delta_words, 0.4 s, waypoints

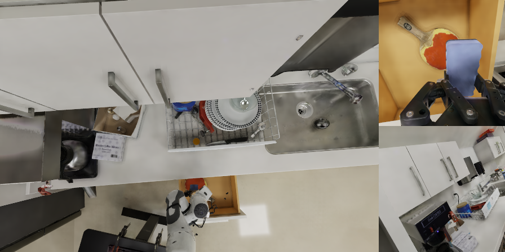R 38 1345 -199, -6 99 11, -100 -7 6, 49. Camera 1167, 1 99 16, 100 -1 0

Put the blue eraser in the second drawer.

R right 1 down 118 away 16 tipaway 1 ccw 1 tipright 1 close 40
